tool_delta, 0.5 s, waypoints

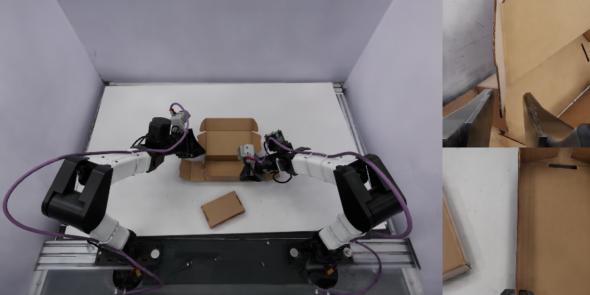R 73 808 362, -83 56 -1, -2 0 100, 2. L -80 770 452, 68 53 51, 73 -58 -37, 20. Camera 862, 0 86 51, 100 0 0

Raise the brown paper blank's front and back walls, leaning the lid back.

R492491501504497505498 L513503498499505503502
